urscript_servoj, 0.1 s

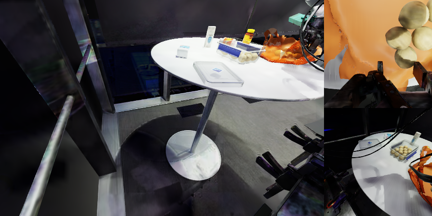R joints -19 39 -29 -92 9 128 94, 489 -505 46, -10 -18 -98, 64 -76 7, 50. Camera 300 522 226, 63 -44 -64, -54 -84 4
servoj([-0.3262, 0.6859, -0.5045, -1.6128, 0.1600, 2.2378, 1.6381])
rq_move(110)

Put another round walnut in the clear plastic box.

servoj([-0.3537, 0.7296, -0.4776, -1.5845, 0.1961, 2.2833, 1.6266])
